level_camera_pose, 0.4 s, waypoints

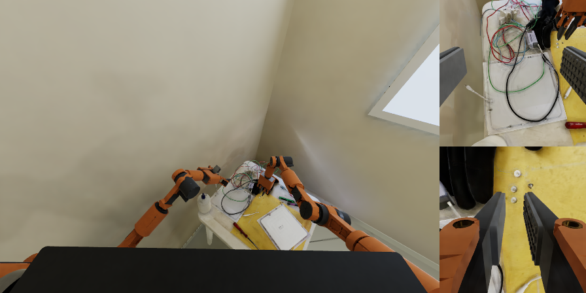R 274 911 494, 2 100 1, 70 -1 -71, 15. L 20 672 464, 51 71 49, 69 0 -72, 73. Base. Camera 975, 0 70 72, 100 1 0
R569728374502600501570499429015 L505668366551571549569500428073 B500500500

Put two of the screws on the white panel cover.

R568734373500600500570500429014
